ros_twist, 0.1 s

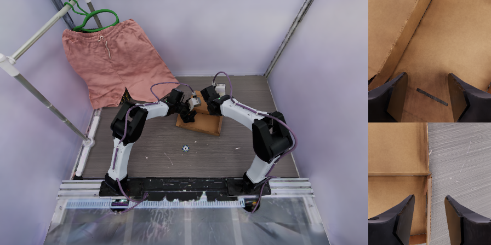R 383 -202 101, 60 -36 -71, -23 -93 28, 39. L 403 -51 21, 16 -78 -61, -98 -22 2, 55. Camera -116 -7 855, 49 1 -87, -1 -100 -1

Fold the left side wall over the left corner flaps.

right_twist: {linear: {x: -0.022, y: 0.013, z: 0.003}, angular: {x: -0.03, y: -0.03, z: 0.04}}
right_gripper: {position: 0.040}
left_twist: {linear: {x: 0.000, y: 0.000, z: 0.000}, angular: {x: 0.00, y: 0.00, z: 0.00}}
left_gripper: {position: 0.055}
